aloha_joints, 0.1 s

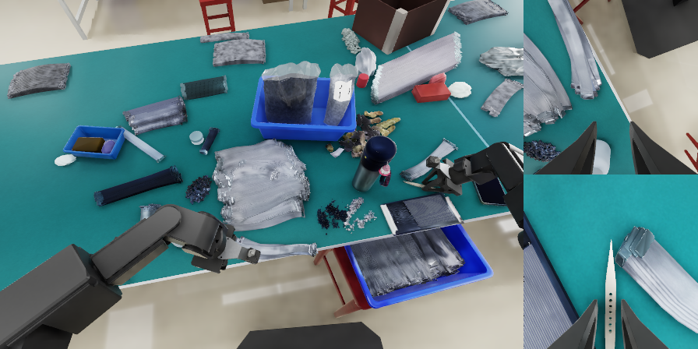R joints -68 38 72 -22 -11 74 -8, 656 -401 14, 18 44 -88, 92 -38 0, 23. L joints 77 -59 -85 109 68 -60 -71, 445 241 149, 2 -11 -99, -93 36 -6, 32. Torso joints 90. Base. Camera 261 134 795, 53 0 -85, -7 -100 -4
[1.343, -1.030, -1.489, 1.903, 1.186, -1.051, -1.232, 0.32, -1.178, 0.661, 1.254, -0.391, -0.188, 1.298, -0.142, 0.23, 0.090, 0.000, 0.000, 0.000]

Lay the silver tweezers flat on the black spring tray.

[1.343, -1.030, -1.489, 1.903, 1.186, -1.051, -1.232, 0.32, -1.178, 0.662, 1.254, -0.387, -0.188, 1.297, -0.143, 0.24, 0.090, 0.000, 0.000, -0.001]
